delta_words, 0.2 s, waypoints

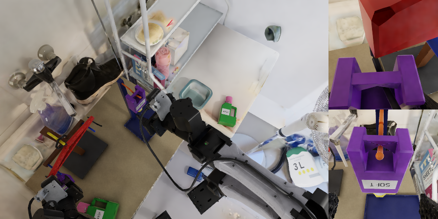R -51 623 269, -70 42 58, 64 -1 77, 82. L -360 776 49, -54 51 67, 78 0 63, 57. Camera 987, 0 92 39, 100 0 0

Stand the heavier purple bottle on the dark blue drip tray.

R right 0 close 1 L right 4 up 6 away 1 cw 1 tipleft 1 close 41
